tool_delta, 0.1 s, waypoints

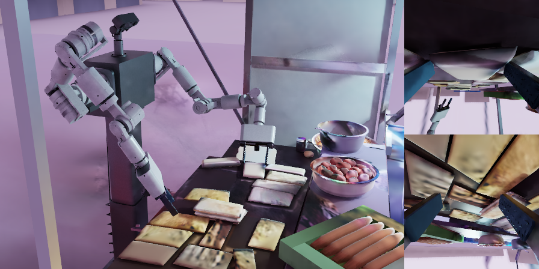R -99 716 1286, 49 87 9, -18 0 98, 75. L 243 819 1887, -15 67 -73, 98 -1 -21, 94. Camera 847, 0 34 94, 100 0 0

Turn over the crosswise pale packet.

R499501500501500499499 L485500488500500500501
